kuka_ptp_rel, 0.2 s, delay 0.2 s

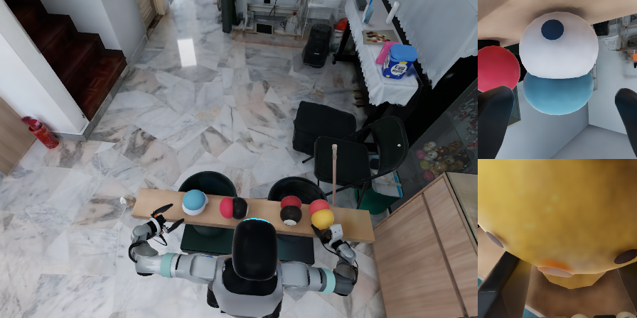R joints -7 -67 47 41 87 -41 50, 264 -312 812, 84 44 -33, 46 -89 -1, 55. L joints -8 87 -55 35 89 46 66, 239 308 874, 70 -62 -35, 69 72 10, 75. Camera -145 27 1869, 57 3 -82, 7 -100 1

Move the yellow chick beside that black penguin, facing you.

R: PTP_REL {A1 3.72, A2 -1.78, A3 -0.60, A4 -4.37, A5 0.43, A6 -2.29, A7 -1.66}
R: GRIP(40.0)
